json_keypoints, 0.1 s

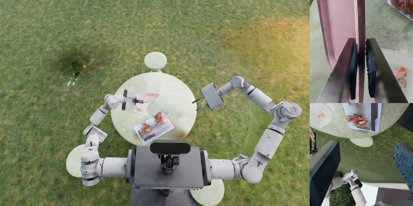R 435 -216 344, -13 68 -72, -88 -42 -24, 51. L 560 190 181, 32 -65 -69, -86 11 -50, 7. Camera -121 42 1355, 50 3 -87, 2 -100 -2
{"right": {"points": [450.1, -297.5, 431.0, 465.8, -201.2, 352.7, 403.8, -230.5, 336.1]}, "left": {"points": [522.5, 267.7, 263.8, 548.7, 191.6, 173.8, 572.2, 188.4, 187.4]}}

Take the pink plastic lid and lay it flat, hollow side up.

{"right": {"points": [450.1, -297.5, 431.0, 465.5, -201.4, 352.6, 404.1, -230.4, 336.1]}, "left": {"points": [541.1, 340.4, 217.7, 592.7, 273.0, 132.4, 607.8, 271.1, 145.4]}}
